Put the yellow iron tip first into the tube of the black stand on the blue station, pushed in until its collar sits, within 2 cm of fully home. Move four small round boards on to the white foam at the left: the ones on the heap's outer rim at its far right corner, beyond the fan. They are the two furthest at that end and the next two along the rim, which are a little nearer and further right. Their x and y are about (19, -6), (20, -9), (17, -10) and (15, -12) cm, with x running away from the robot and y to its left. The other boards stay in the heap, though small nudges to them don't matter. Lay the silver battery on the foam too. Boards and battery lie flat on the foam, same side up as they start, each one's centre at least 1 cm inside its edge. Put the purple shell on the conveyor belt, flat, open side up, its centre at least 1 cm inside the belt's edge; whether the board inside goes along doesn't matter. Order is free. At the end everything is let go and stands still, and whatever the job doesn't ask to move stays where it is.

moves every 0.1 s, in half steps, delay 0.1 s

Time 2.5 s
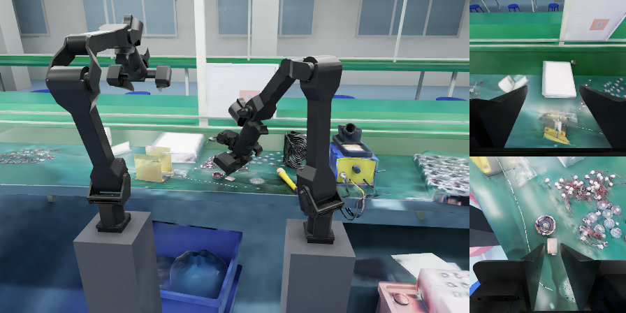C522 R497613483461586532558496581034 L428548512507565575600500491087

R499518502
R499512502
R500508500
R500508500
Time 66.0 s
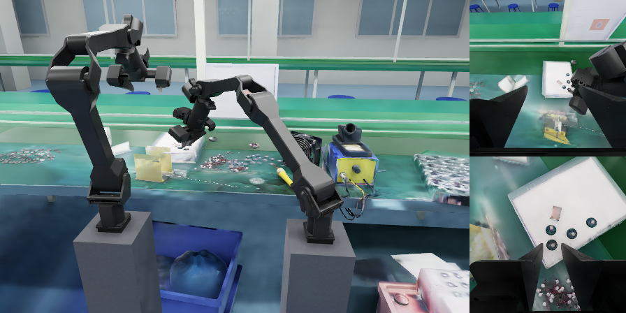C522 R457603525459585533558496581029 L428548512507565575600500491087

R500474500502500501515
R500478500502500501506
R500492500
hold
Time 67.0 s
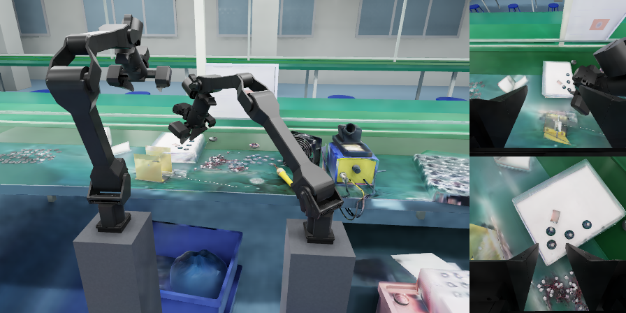C522 R457600525458584534558496581044 L428548512507565575600500491087

R532482507501506503500
R541480507503508503500
R551478509503510503500
R560476508505512504500
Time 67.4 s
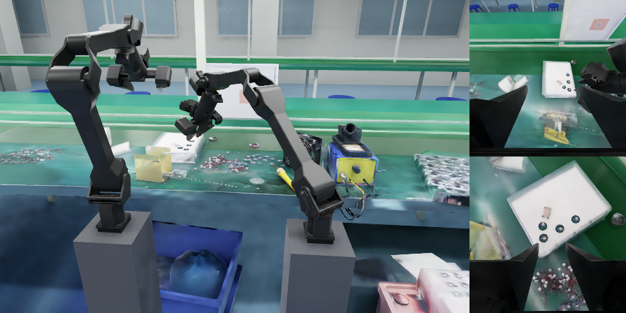C522 R465596526459583537562496578044 L428548512507565575600500491087

R568474503504514506500
R575474498504514506500
R581476494504516506500
R586478487505516504500
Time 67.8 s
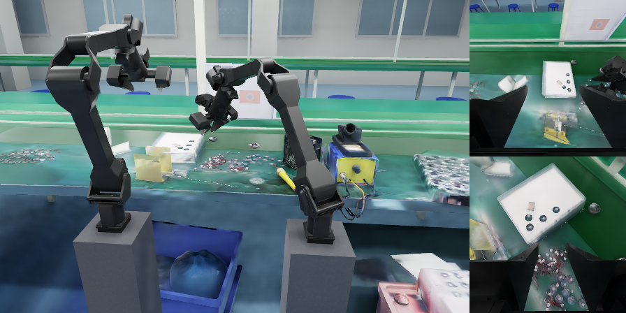C522 R480591526460581544570496572044 L428548512507565575600500491087

R591480481507516505500
R593488471507518505500
R594492464506518507500
R594496458506518507500
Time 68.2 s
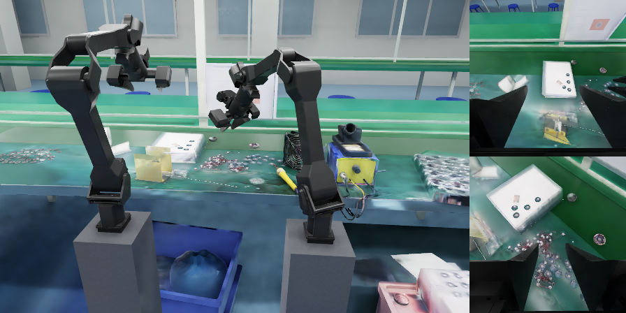C522 R498588520463577552578495562044 L428548512507565575600500491087

R591500450507518505500
R591508446507520505500
R583514440507518505500
R579520438507518503500
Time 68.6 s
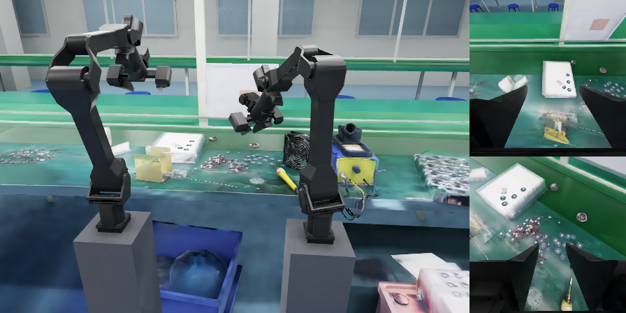C522 R515589509468573560586496551044 L428548512507565575600500491087

R572524435507516503500
R566530433507516505500
R561532435507516505500
R553534438507516505500
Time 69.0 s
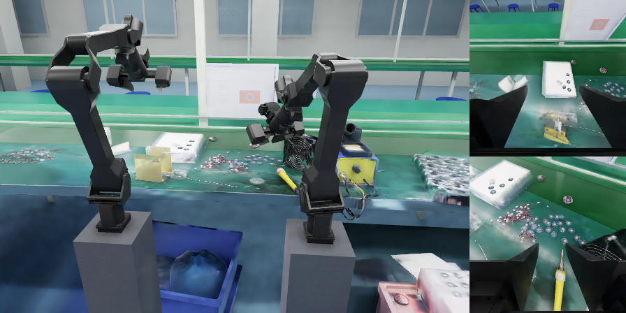C522 R528594496473569567591496541044 L428548512507565575600500491087

R545536441506514502500
R539536445506514502500
R532536451506512502500
R530532456506510502500
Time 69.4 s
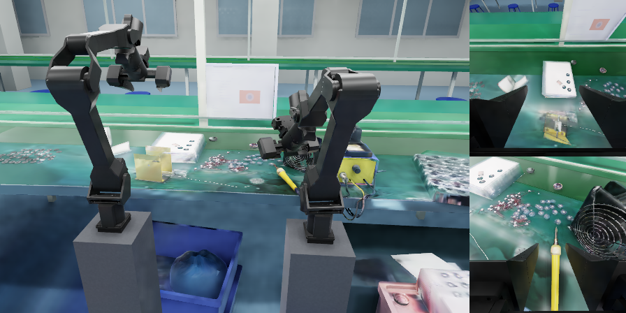C522 R536602485479566572595496532044 L428548512507565575600500491087

R522528464504508502500
R517522470502506501500
R511516479502504501500
R507510488
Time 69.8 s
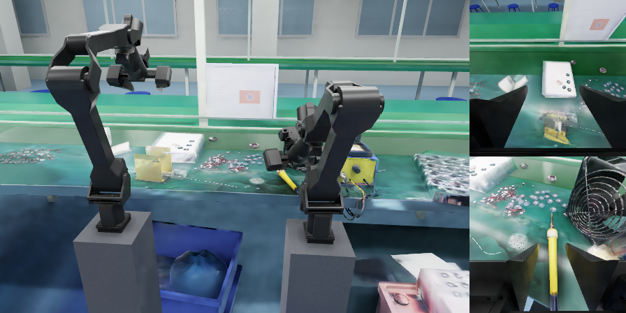C522 R540606478482565574596497526044 L428548512507565575600500491087

R502504496
hold
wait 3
R500510500
R501520498
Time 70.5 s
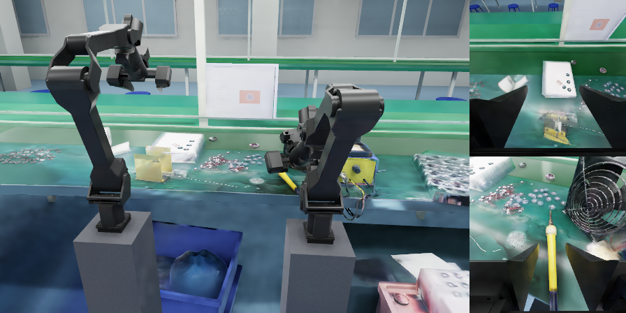C522 R540607478482564575596497526044 L428548512507565575600500491087

R501526498
R500524500
R500522500
R501524498
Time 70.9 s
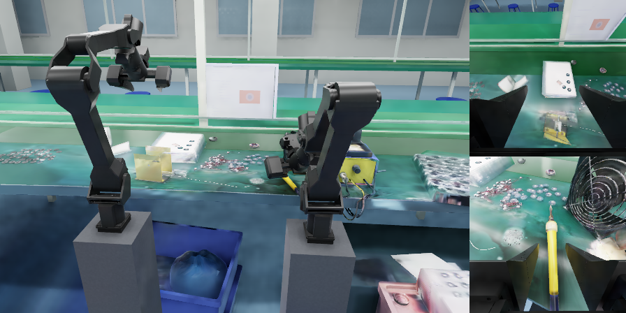C522 R540612478482564575596496526044 L428548512507565575600500491087

R500524500
R500526500
R500516500500498500460
R501506498500498500460
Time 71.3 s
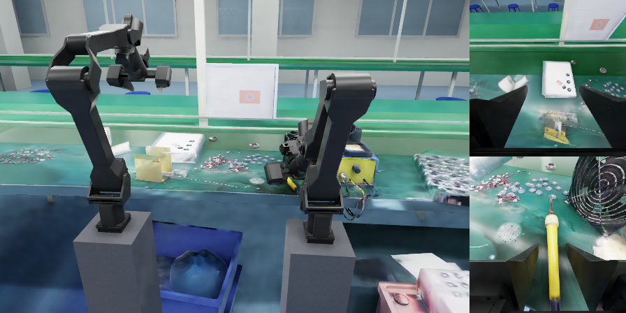C522 R540616478482564575596496527029 L428548512507565575600500491087

R501500498500500500471
R500500500500500500487
R501502498500500500487
R498500499500500500487
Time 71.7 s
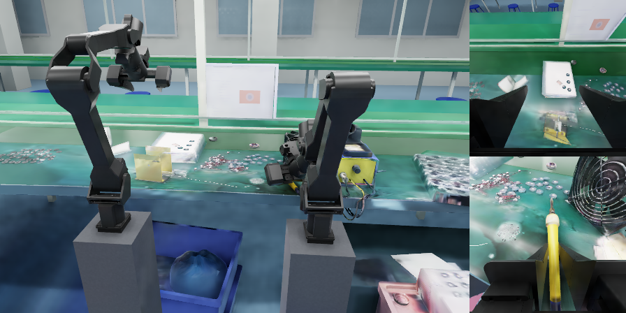C522 R540616478481564575596496527014 L428548512507565575600500491087

R500498496
R503494493
R504492486498502499490
R505490485
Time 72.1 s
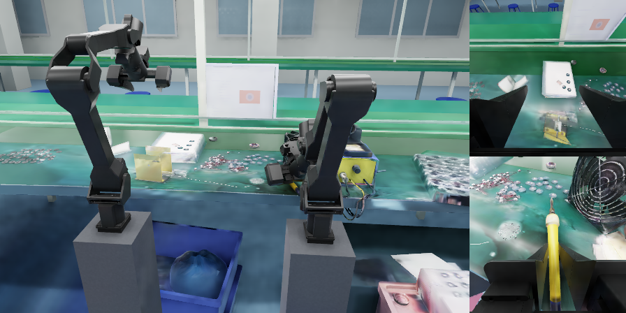C522 R541615476482564575596496527014 L428548512507565575600500491087

R506492481
R509492480
R508492477501500498490
R507492475
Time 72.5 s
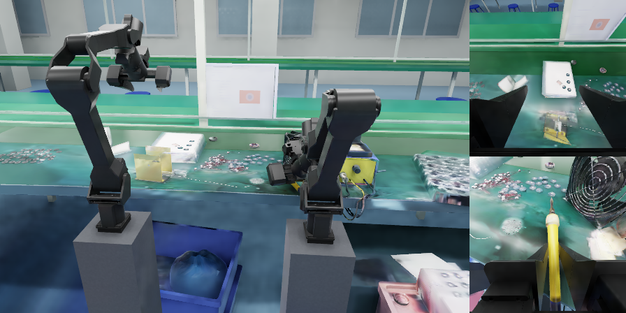C522 R542614472483565574596496526014 L428548512507565575600500491087

R507490475
R508492475499502497490
R505494483
R505496485
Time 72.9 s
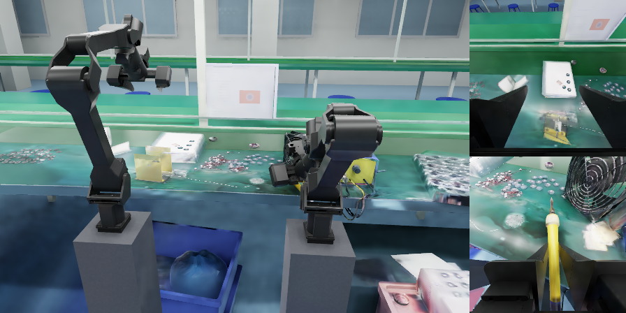C522 R543612467484565574597495525014 L428548512507565575600500491087

R505496483
R506494481
R505496485
R504496486
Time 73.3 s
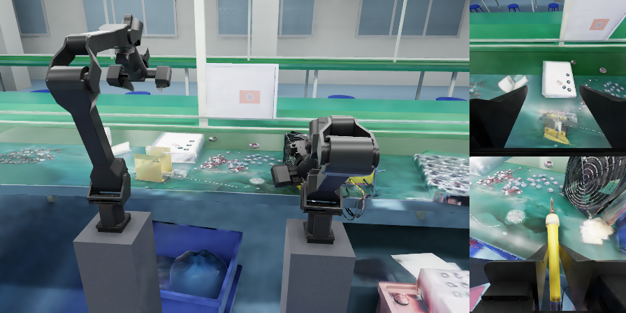C522 R544612464484565574597495525014 L428548512507565575600500491087

R505496489
R503496488
R503496488
R502498490
